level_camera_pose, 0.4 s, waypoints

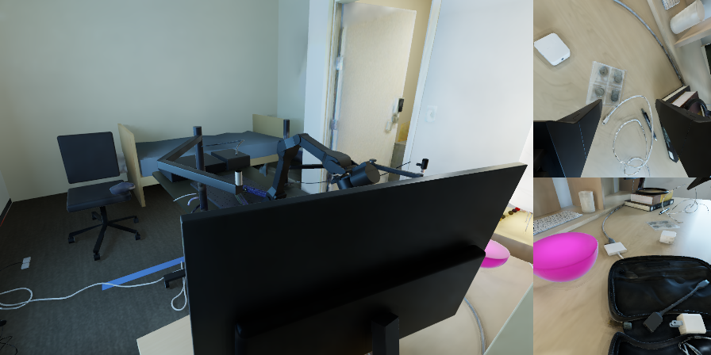R 306 436 696, 33 82 -47, -6 -48 -88, 64. Camera 603, 0 33 94, 100 0 0
R577609424533582453494452412064

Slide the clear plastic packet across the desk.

R585622411527588460539452421054
